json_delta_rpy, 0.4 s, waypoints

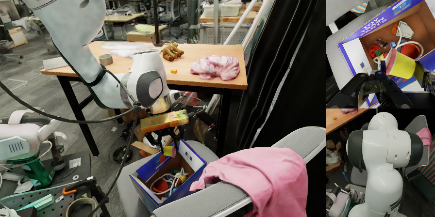R 490 161 -82, 10 -16 -98, -98 17 -13, 46. Camera 370 -303 424, 19 80 -57, 96 -28 -7

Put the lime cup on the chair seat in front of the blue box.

{"arm": {"position": {"x": 7.1, "y": 177.4, "z": -19.2}, "rotation": {"roll": -2.8, "pitch": -2.0, "yaw": -0.2}, "grip": 0.07}}
